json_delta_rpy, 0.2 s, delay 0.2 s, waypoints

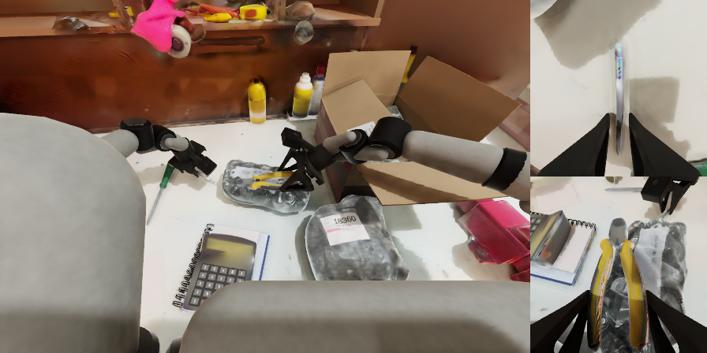R 442 17 117, -4 77 -64, 100 5 -1, 61. L 572 283 16, 18 -14 -97, -78 58 -22, 21. Base. Camera 63 60 517, 70 0 -72, 0 -100 0

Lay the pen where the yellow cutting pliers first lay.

{"right": {"position": {"x": -0.2, "y": -0.1, "z": -0.1}, "rotation": {"roll": -0.1, "pitch": 0.3, "yaw": 0.1}, "grip": 0.33}, "left": {"position": {"x": 2.0, "y": 2.0, "z": 0.0}, "rotation": {"roll": 0.3, "pitch": 0.4, "yaw": -0.3}}}
